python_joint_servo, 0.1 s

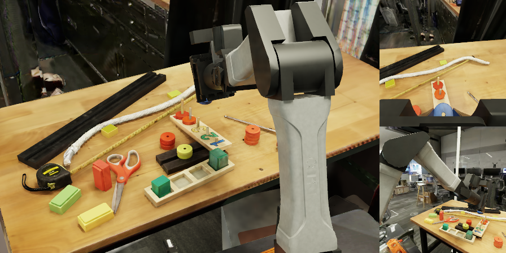R joints -8 117 74 15 -8 -5, 550 -56 142, 88 2 -47, 2 -100 1, 33. Camera -289 263 669, 78 -26 -57, -32 -95 0
arm.servo_j([-0.137, 2.036, 1.288, 0.258, -0.138, -0.080])
arm.gripper.move(0.033)

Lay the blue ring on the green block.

arm.servo_j([-0.119, 1.844, 0.929, 0.447, -0.012, -0.003])
arm.gripper.move(0.028)
